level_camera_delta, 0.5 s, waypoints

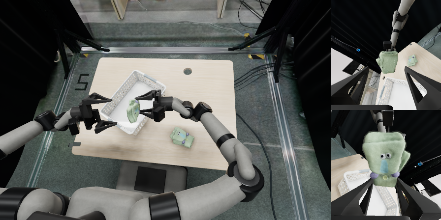R -164 590 263, -100 0 -1, 0 -74 67, 54. L -246 532 213, 100 2 1, -1 74 -67, 89. Base. Camera 801, -9 92 37, 100 10 0

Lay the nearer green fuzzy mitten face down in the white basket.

R498498501501500500458 L503499498500501499499 B500500500
